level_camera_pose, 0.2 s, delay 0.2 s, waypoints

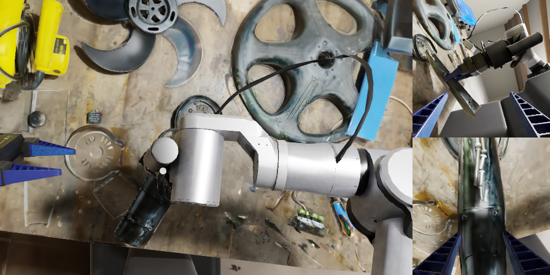R 34 761 -63, -9 99 -11, 82 1 -57, 68. L -145 636 -21, 100 -1 -1, -1 -96 -29, 103. Camera 861, 16 99 3, 99 -16 0
R508690234491599489582501443068 L464659245600499499499404471103

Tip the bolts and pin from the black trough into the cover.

R510688236486598483582502443027 L464659245600500499499404471103
